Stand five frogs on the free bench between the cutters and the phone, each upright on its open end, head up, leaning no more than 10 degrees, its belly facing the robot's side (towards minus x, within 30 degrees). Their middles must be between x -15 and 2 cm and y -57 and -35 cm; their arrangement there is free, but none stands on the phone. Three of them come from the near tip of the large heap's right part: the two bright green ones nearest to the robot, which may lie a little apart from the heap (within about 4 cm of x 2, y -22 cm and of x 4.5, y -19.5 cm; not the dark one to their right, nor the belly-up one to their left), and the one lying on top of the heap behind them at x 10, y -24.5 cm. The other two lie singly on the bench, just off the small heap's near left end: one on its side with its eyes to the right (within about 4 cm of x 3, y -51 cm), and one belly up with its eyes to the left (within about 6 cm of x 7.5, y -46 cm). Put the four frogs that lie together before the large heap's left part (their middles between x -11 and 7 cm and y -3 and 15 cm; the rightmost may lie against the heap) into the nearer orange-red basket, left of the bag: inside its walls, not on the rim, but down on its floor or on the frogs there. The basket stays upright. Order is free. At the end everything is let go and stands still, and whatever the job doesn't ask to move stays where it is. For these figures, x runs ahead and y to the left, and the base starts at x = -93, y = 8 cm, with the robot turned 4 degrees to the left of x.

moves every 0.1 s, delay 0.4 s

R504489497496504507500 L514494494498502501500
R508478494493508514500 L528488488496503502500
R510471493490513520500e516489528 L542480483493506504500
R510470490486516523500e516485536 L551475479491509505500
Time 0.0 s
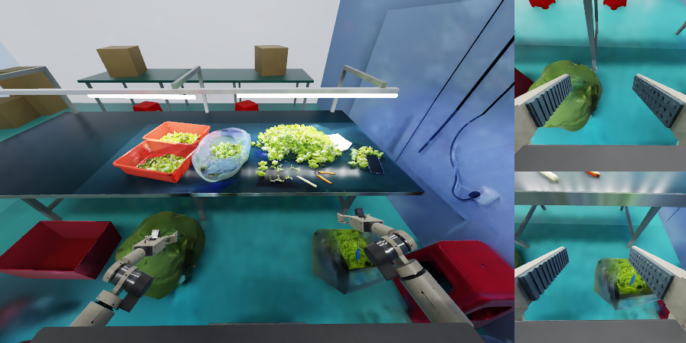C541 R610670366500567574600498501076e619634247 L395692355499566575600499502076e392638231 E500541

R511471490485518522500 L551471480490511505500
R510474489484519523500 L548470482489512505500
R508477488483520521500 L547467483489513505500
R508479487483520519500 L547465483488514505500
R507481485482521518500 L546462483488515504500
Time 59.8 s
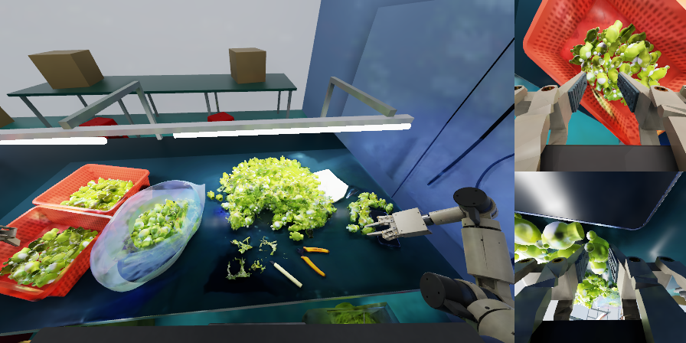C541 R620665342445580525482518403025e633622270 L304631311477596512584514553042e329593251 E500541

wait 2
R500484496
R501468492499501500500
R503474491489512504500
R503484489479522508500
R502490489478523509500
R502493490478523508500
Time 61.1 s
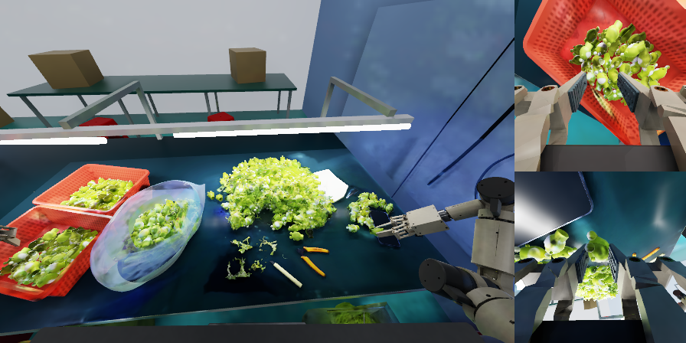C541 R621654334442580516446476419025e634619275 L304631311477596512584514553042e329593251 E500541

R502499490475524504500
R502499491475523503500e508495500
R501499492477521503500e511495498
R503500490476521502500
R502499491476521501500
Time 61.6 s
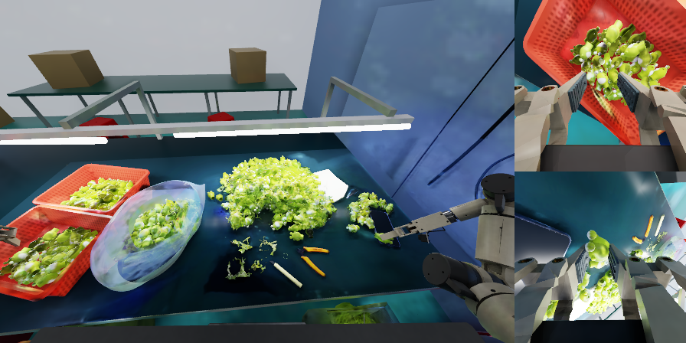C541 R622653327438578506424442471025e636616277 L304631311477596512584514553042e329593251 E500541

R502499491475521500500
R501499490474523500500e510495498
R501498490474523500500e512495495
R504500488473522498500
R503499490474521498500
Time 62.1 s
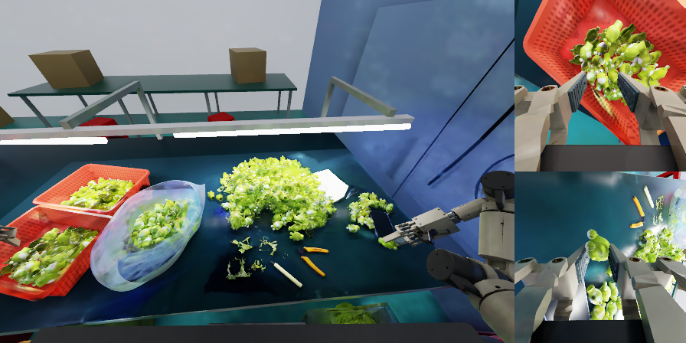C541 R623653322435576496427440533025e638614278 L304631311477596512584514553042e329593251 E500541

R502499491475520498500
R502501490475520497500e509496497
R502502489475520496500e512496494
R504505487474520495500
R503506488473520495500
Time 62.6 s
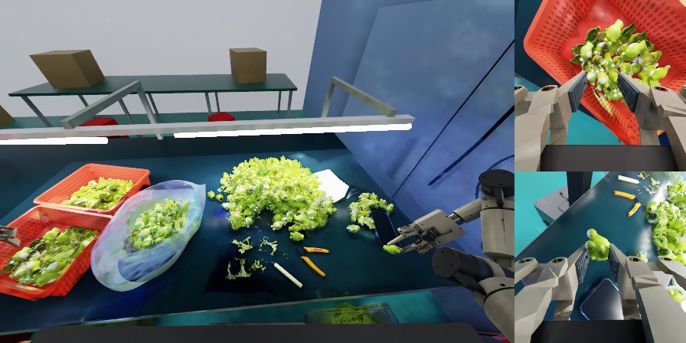C541 R624653316433572485455476586025e641611279 L304631311477596512584514553042e329593251 E500541

R501508491477517495500
R501510493482513496500e507497496
R501514496491507498500e509498493
R502517497
R500509499
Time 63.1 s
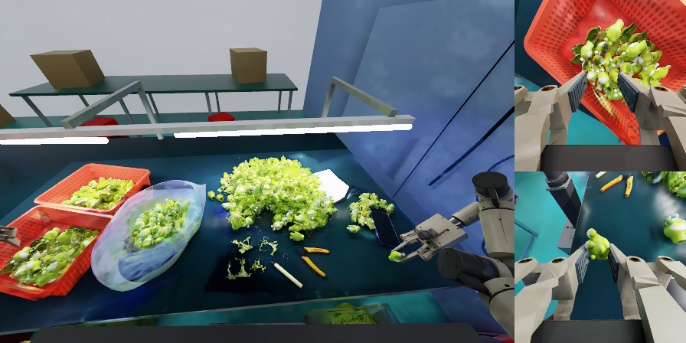C541 R625655310432569477488521597025e643610278 L304631311477596512584514553042e329593251 E500541

hold
hold
hold
R500501500
R500502500
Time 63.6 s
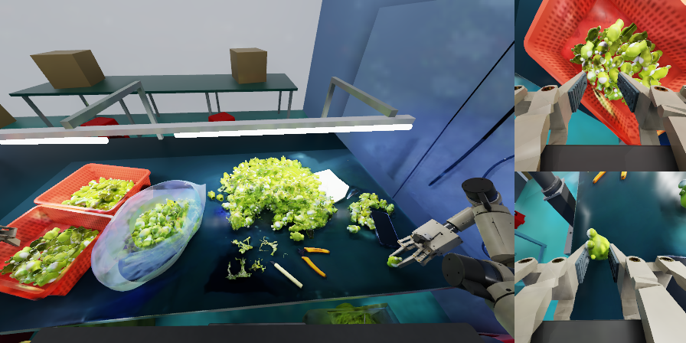C541 R625661309431568475497532595025e645610276 L304631311477596512584514553042e329593251 E500541

hold
R500502500
R500502500
R500501499e507497496
R500502499e508497495
R502503499
hold
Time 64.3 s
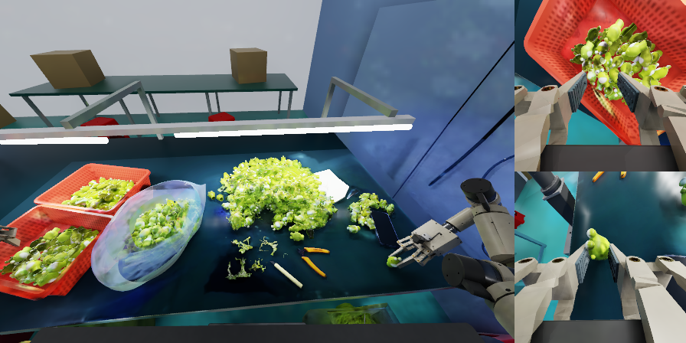C541 R625661309431568475497532595025e645610276 L304631311477596512584514553042e329593251 E500541

R500501500
R500502500
R500502500
R500502500
R500502500e505497497
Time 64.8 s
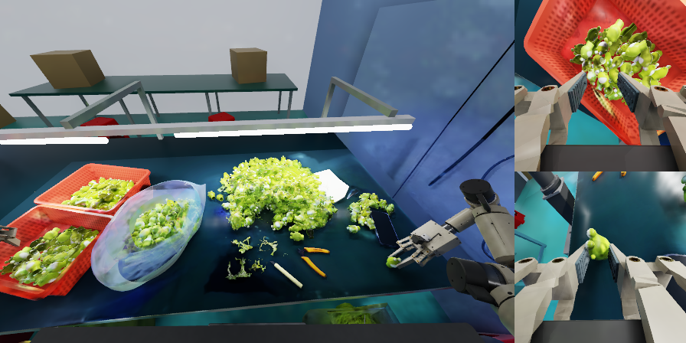C541 R625662309431568475497532595025e647609275 L304631311477596512584514553042e329593251 E500541

Re506497496
R502502498
R501503499
R500500500
R500500500
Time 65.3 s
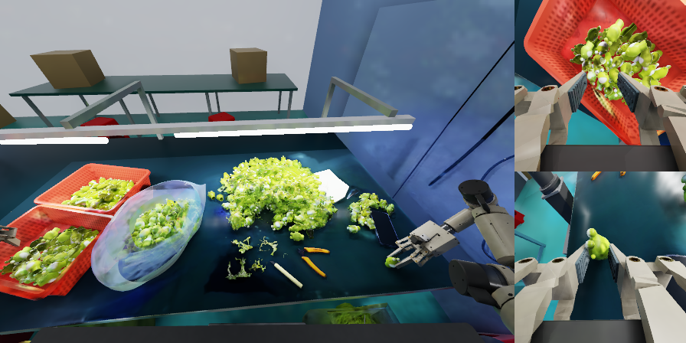C541 R625663309431568475497532595025e648608275 L304631311477596512584514553042e329593251 E500541

hold
hold
R500500500500500500518
R500500500500500500518
R500500500500500500514
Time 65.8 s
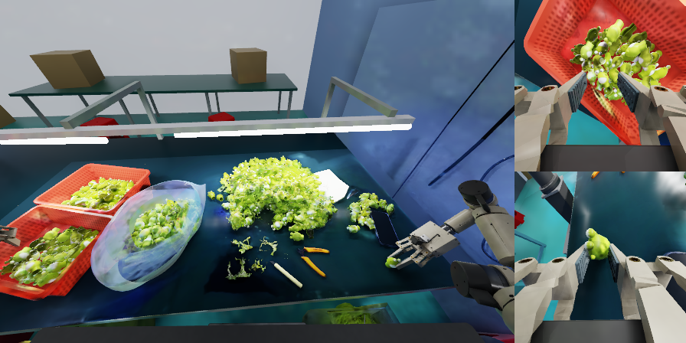C541 R625663309431568475497532595025e648608274 L304631311477596512584514553042e329593251 E500541

hold
hold
hold
hold
hold
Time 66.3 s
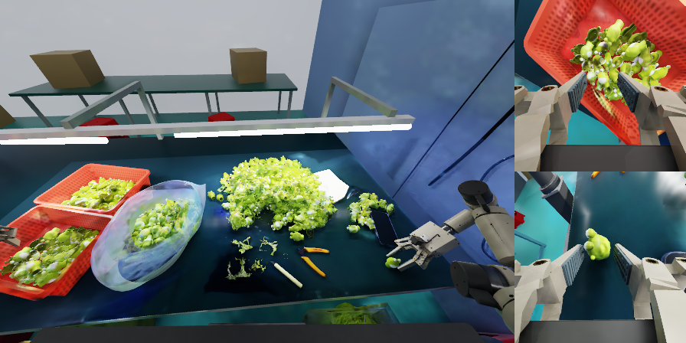C541 R625664309431568475497532595042e649608275 L304631311477596512584514553042e329593251 E500541

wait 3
R508485503
R516470506
R518462506508493499500
R517459505515486498500
R520473504520480497500
R523487503523475496500
R524494502522472495500e513489493
R524497502522470494500e514490491
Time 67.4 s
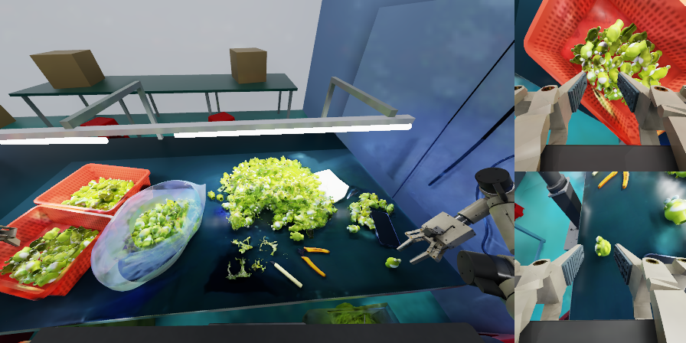C541 R632648311435572475487522597042e652602277 L304631311477596512584514553042e329593251 E500541

R524499501520471494500
R521500501518471495500
R519499501515471494500
R518499501514471494500
R518500501513468494500
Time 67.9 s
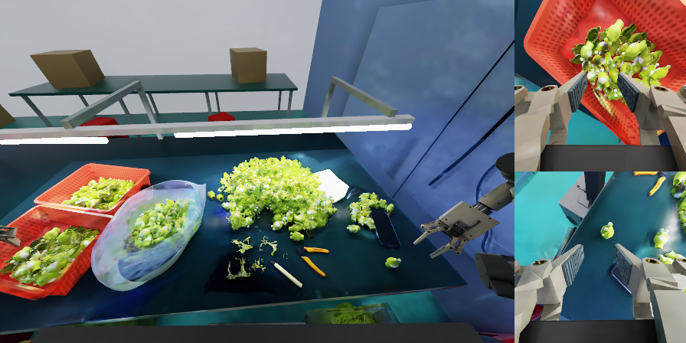C541 R644645312453586479442489581042e657597275 L304631311477596512584514553042e329593251 E500541

R520500501512466493500
R519499501511467493500e510495490
R518499501509468492500e510496489
R519500500507468492500
R518500501506467492500
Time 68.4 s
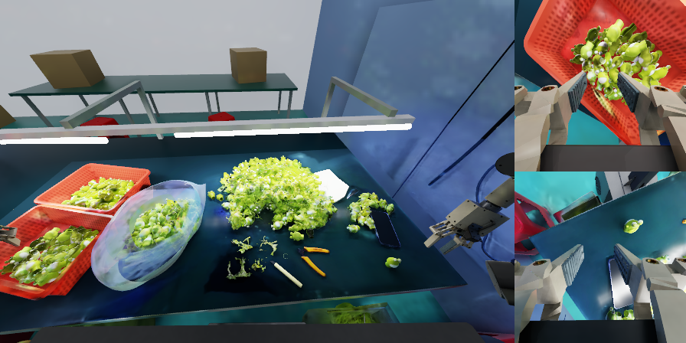C541 R654644313475595483406480529042e660596272 L304631311477596512584514553042e329593251 E500541

R519499501504466491500
R520499501502465491500
R520499501501466490500
R520499500500467490500
R520499500498468490500e502503493
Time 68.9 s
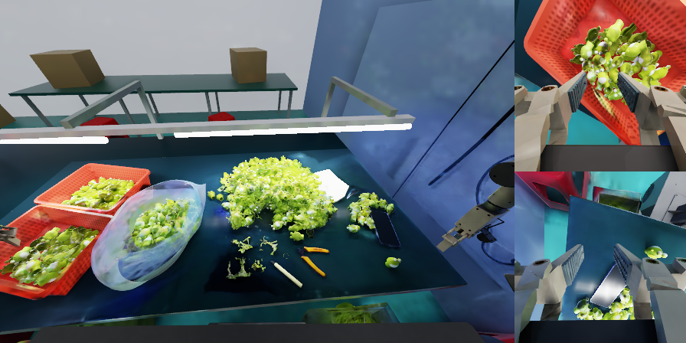C541 R664644314498599489407495464042e664595267 L304631311477596512584514553042e329593251 E500541

R520499501497469490500e501505494
R521500502495468490500
R525499501493467488500
R523498500493473490500
R520499500494479492500
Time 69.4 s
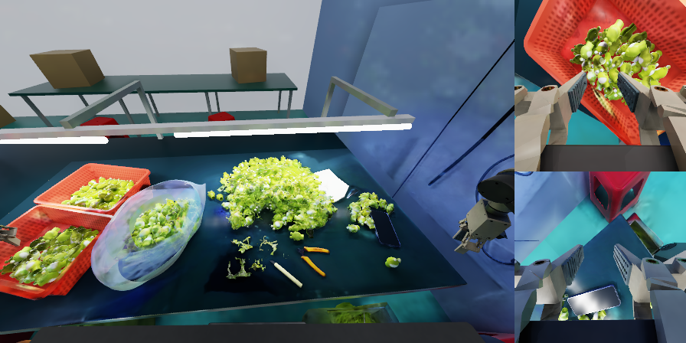C541 R675643315522597496449508415042e667594262 L304631311477596512584514553042e329593251 E500541

R516499501496486494500e500505495
R512499500497491496500e498508498
R505501500498495498500
hold
hold
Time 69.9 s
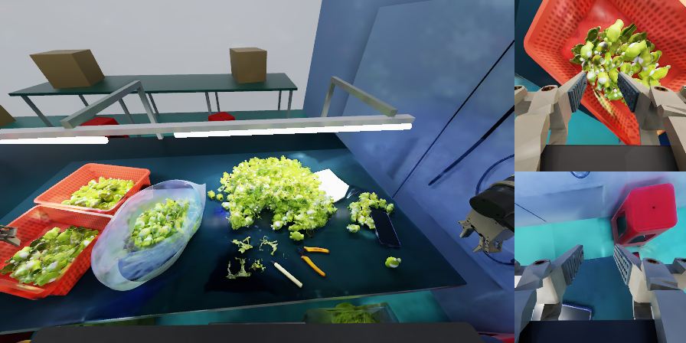C541 R687642316540592501498502400042e669592258 L304631311477596512584514553042e329593251 E500541

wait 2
B499505502
B499509505
B498514506
B498518507
B498519508
B498520509
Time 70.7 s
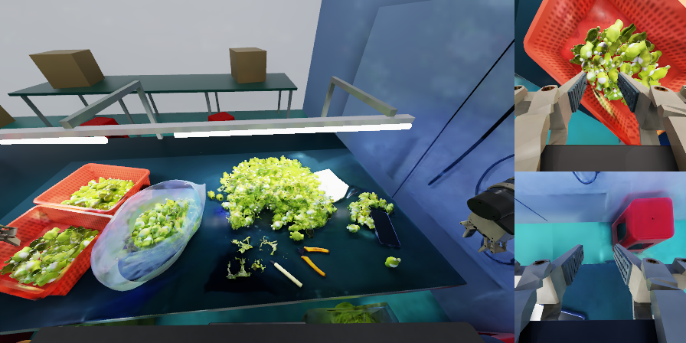C541 R689642316543590502504500400042e668594258 L304631311477596512584514553042e328593251 E500541

B498520509
B498520509
B498520509
B498520508
B497520508
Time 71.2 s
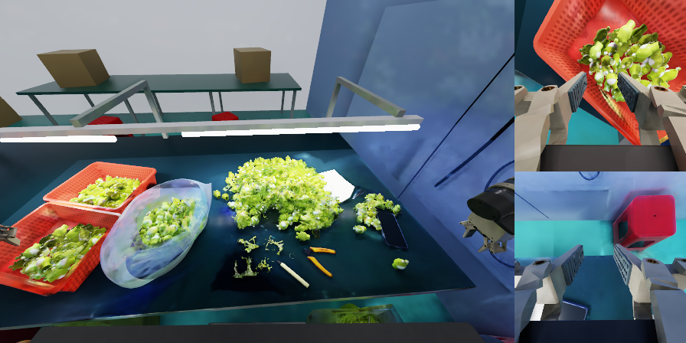C541 R685641318542590503506500400042e666593258 L301630306476596512583514554042e326592247 E500541

B497520509
B497520509
B497520509
B498520509
B498520508
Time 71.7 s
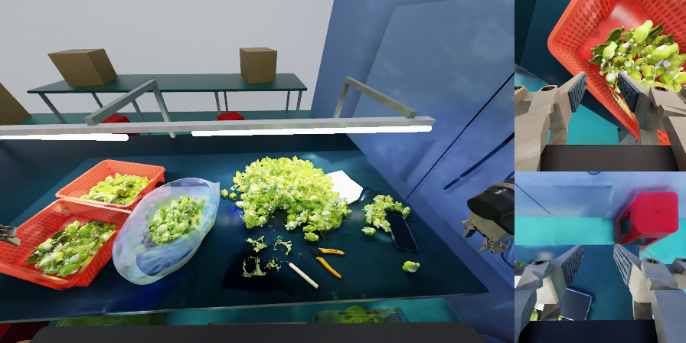C541 R686641321542590502506500400042e666593262 L301630311477596512583514554042e327592252 E500541

B498520508
B497520509
B497520509
B497520509
B497520509
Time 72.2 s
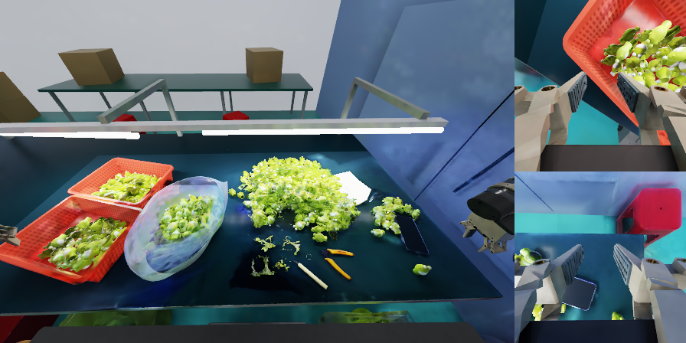C541 R686642316542590502505500400042e666594257 L301631309477596512584514553042e326593249 E500541

B498519508
B498519508
B498519508
B498520509
B497520509
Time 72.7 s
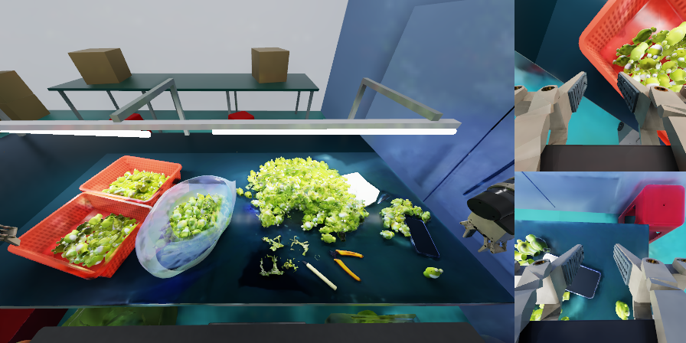C541 R687642319542590502506500400042e668593260 L302630309477596512583514554042e328592250 E500541

B497520509
B497520509
B498520508
B498520508
B498520508
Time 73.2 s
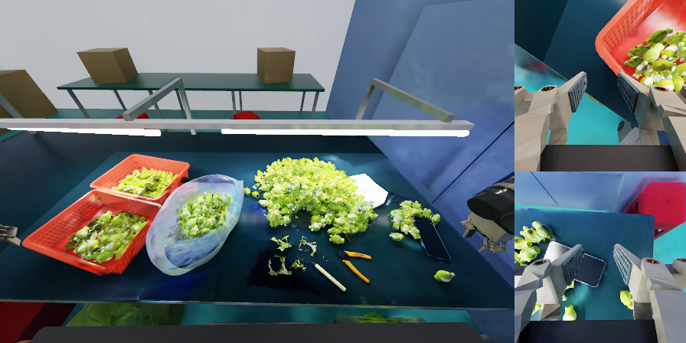C541 R688644319542590502505500400042e668595259 L303632310477596512583514554042e329594251 E500541

B497520509
B497520509
B497520509
B498520509
B498520508
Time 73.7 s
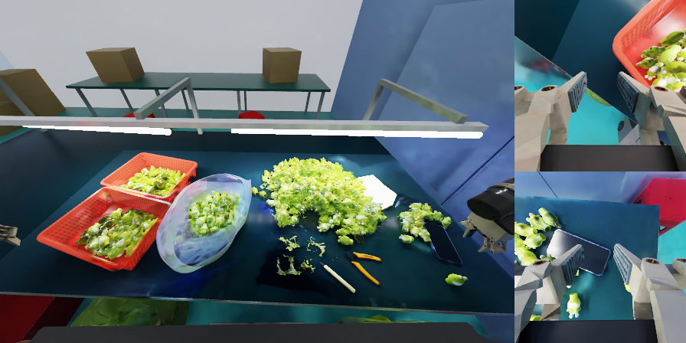C541 R686643321542590503506500400042e667595261 L301632309477596512583514554042e327594250 E500541

B498520508
B498520509
B497520509
B497520509
B497520509
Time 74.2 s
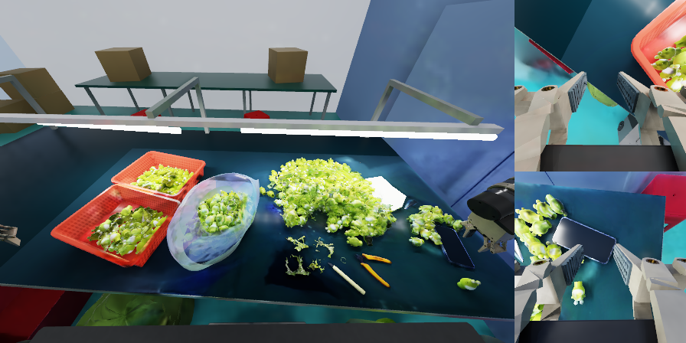C540 R687643320542590502505500400042e667594261 L302631312477596512583514553042e327593252 E500541

B498520508
B498520508
B498520508
B498520509
B498520509
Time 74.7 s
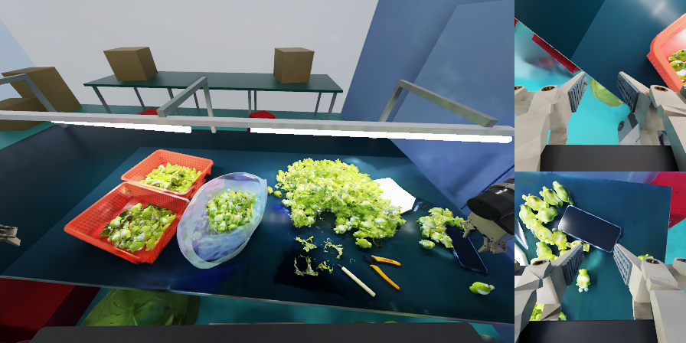C541 R687642319542590503506500400042e667593260 L302630306476596512583514554042e328592247 E500541

B498520509
B498520509
B497520509
B497520508
B497520508
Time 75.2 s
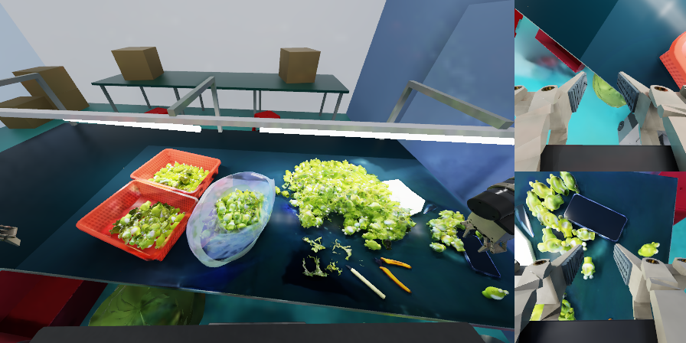C542 R687643320542590503507500400042e668594260 L302631305476596512582514555042e329593246 E500541

B498520508
B498520509
B498515506
B499510504
B499505502
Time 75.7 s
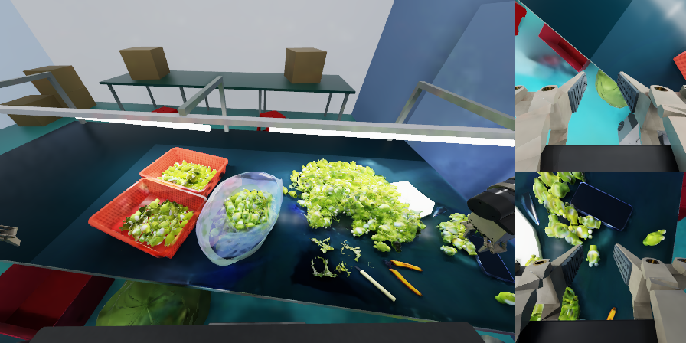C542 R686644317542590502505500400042e667596258 L301633308477596512583514554042e327595249 E500541

hold
hold
hold
hold
E343508
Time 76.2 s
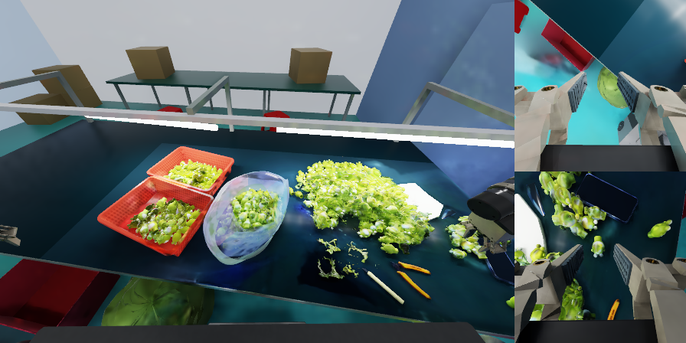C542 R686640319542590502505500400042e666592260 L301629310477596512583514554042e326590250 E495542

E343508
E385504
E455501
E492501
hold
hold
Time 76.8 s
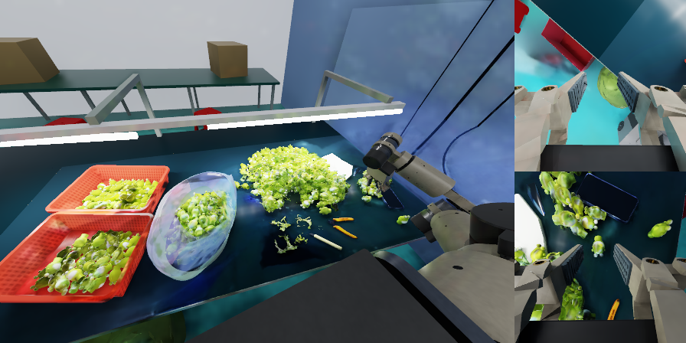C543 R642644382538590518543500410042e646596320 L289633228474596502557514581042e335594182 E477543

R499506498502496499505
R497511497504492497505
R499515496505486494500
R499518497507482492500
R500517497506485492500
R501516497505488493500
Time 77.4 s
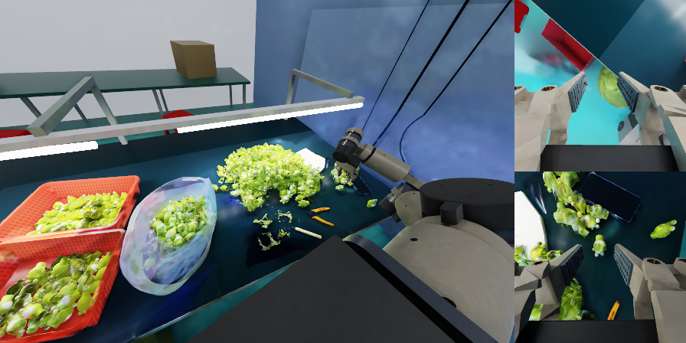C542 R617641402535589528560501420045e633591339 L292627196474596498544514589042e344589158 E469543

R501515499503494497500
R501514498
R501507499
hold
hold
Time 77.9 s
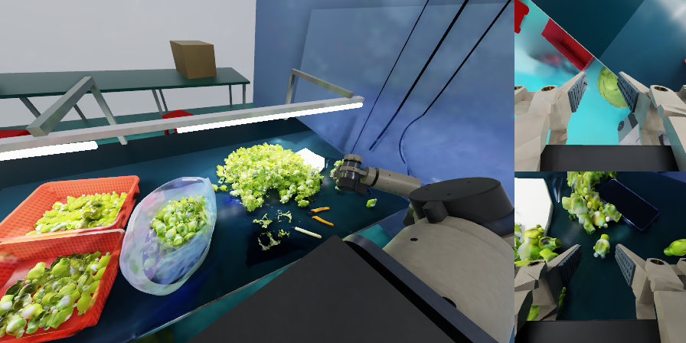C542 R616649401536581546578501438046e641593331 L292627196474596498544514589042e344589158 E469543

hold
R503508503500499499500
R505517506
R507519507
R507518508499499500500
R507515507
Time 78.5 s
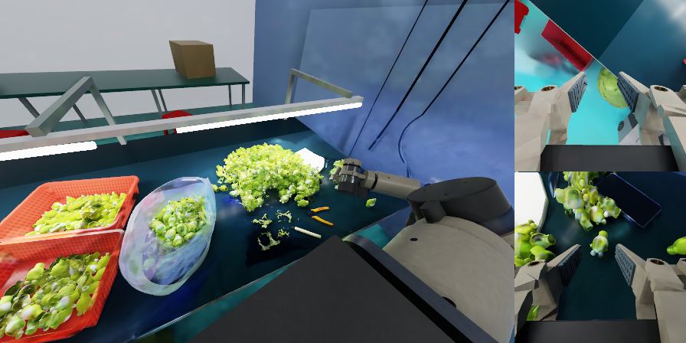C542 R616653402536581547579501439046e642593330 L292627196474596498544514589042e344589158 E469543

R506512506
R504508504
R503506502
R501503501
hold
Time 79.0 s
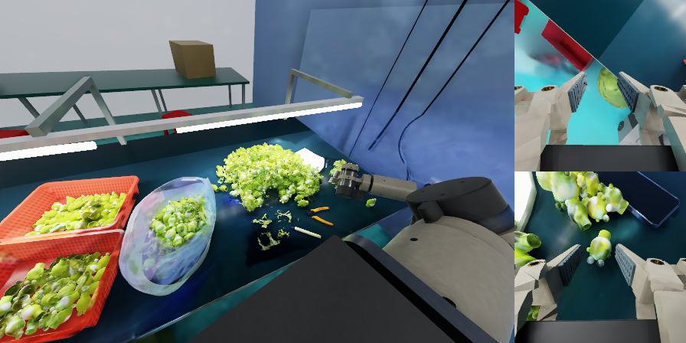C542 R619661405535581547580500439046e642594329 L292627196474596498544514589042e344589158 E469543

hold
hold
R500500500500500500473
R500500500500500500473
R500500500500500500481
R500500500500500500495
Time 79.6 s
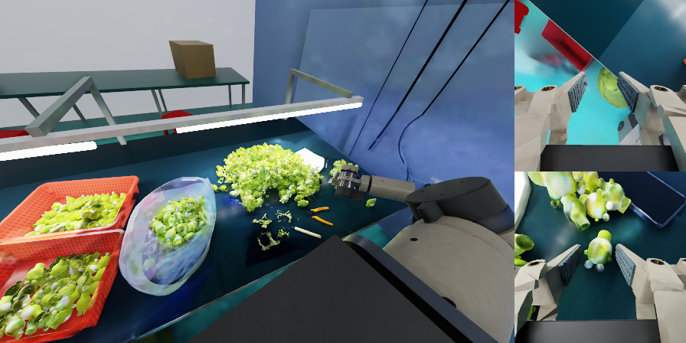C542 R620663406535581547580500439046e642594329 L292627196474596498544514589042e344589158 E469543

R500500500500500500495
R500500500500500500495
R500500500500500500505
hold
hold
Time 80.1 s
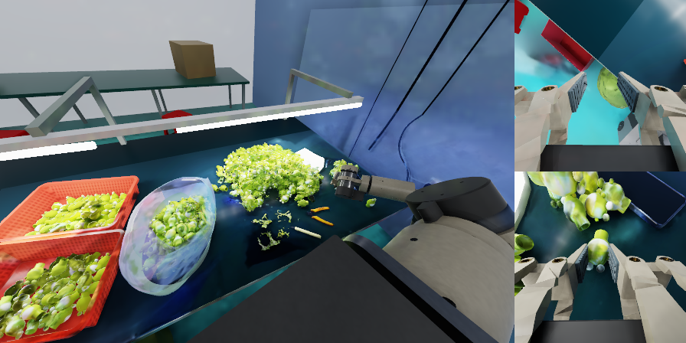C542 R620663406535581547580500439025e642594328 L292627196474596498544514589042e345589158 E469543

hold
R503484498501501501500
R505467497
R507472496507510510500
R508482494514519520500
R511490492514521523500
R512493491513522524500
R512496491511521523500e522487470
R511498492509519521500e518492470
R510500491509520523500
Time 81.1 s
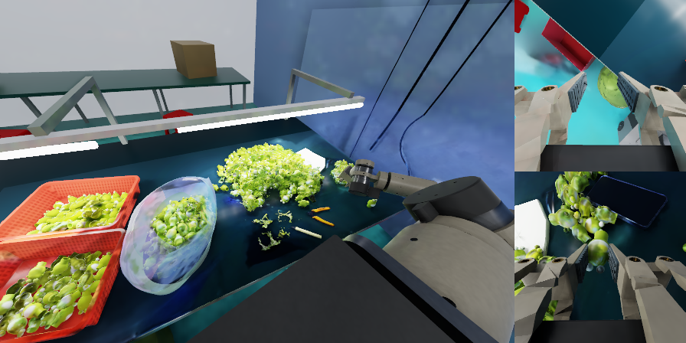C542 R623651404528581552563525427025e650588322 L292627196474596498544514589042e344589158 E469543

R509500491508520524500
R510502490507520525500
R510501492507520526500
R511501491505520527500
R510501491505520529500
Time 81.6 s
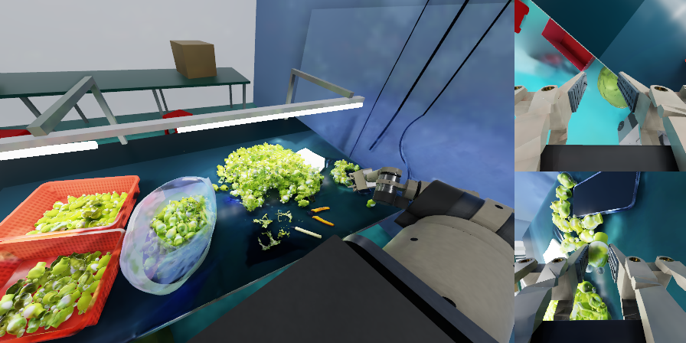C542 R628649401513578561512560421025e661583305 L292627196474596498544514589042e344589158 E469543

R510501492504520528500e488528464
R510502492502519527500e486525470
R509504492502519529500
R511507491501519530500
R509510493500515525500
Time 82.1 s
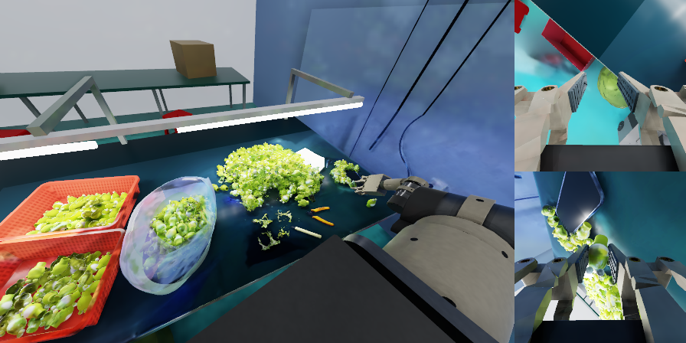C542 R633649397497574567452558434025e661594284 L292627196474596498544514589042e344589158 E469543

R507511495499512520500
R504514497499506511500
R502517499
R500510500e494508499
R500502500e496505499
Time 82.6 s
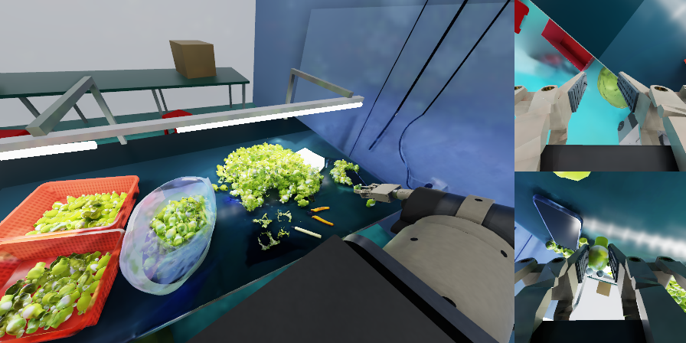C542 R637652393483568572412523458025e655603272 L292627196474596498544514589042e344589158 E469543

hold
hold
hold
R500501500
R500502500
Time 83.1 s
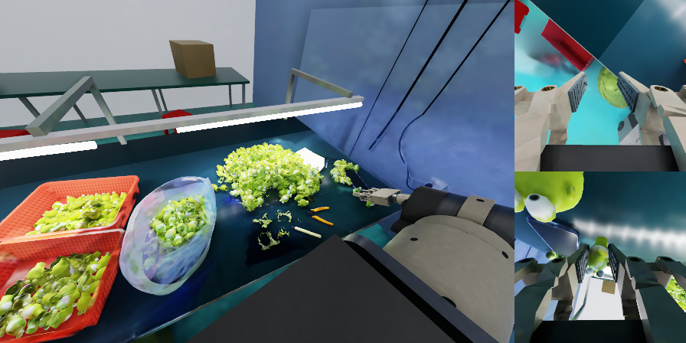C542 R638657392481567572410518460025e652605271 L292627196474596498544514589042e344589158 E469543

R500502500
R499503500
R499503500
R500502500
R500502500
R500503500
R500503500
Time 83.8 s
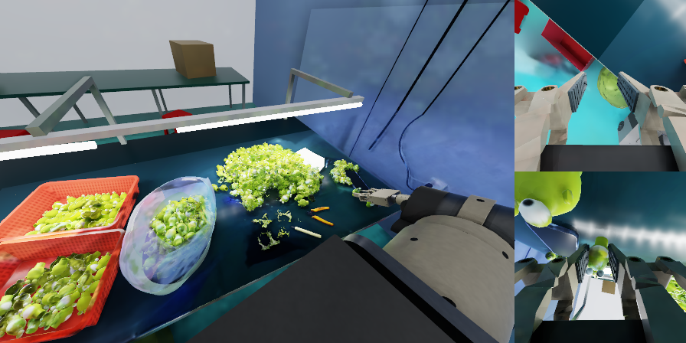C542 R638658392481567572410518460025e652606271 L292627196474596498544514589042e344589158 E469543

R500502500
R500502500
R500502500
R500502500
R500503500
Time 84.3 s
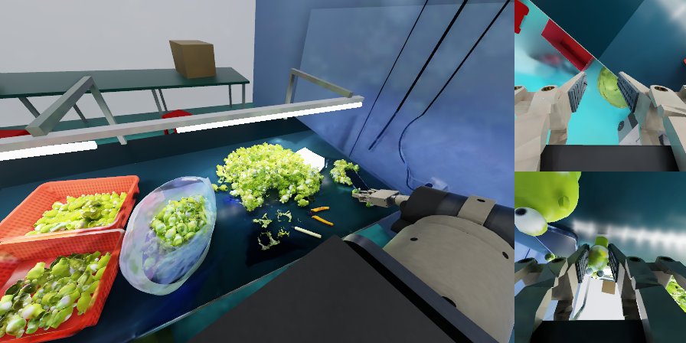C542 R638659392481567572410518460025e652606271 L292627196474596498544514589042e344589158 E469543

R500503500
R500502500
R500502500
R500502500
R500503500
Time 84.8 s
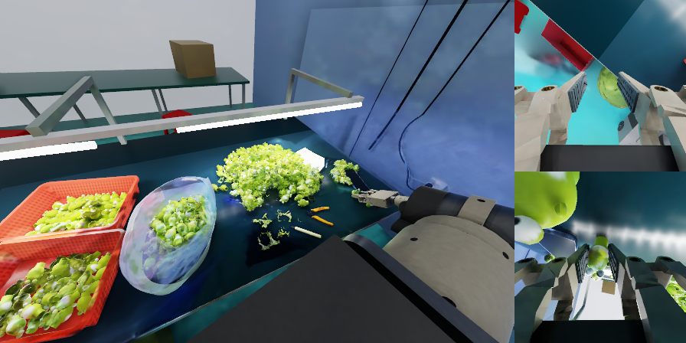C542 R638660392481567572410518460025e651607271 L292627196474596498544514589042e344589158 E469543

R500503500
R500502500
R500500500
hold
hold
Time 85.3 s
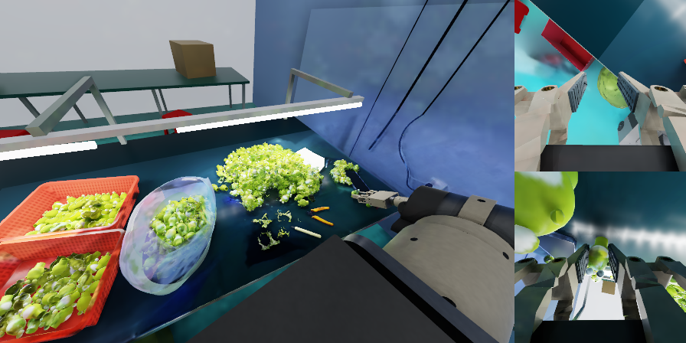C542 R638661393481567572410518460025e651607271 L292627196474596498544514589042e344589158 E469543

hold
R500500500500500500518
R500499500500500500518
R500499500500500500514
hold
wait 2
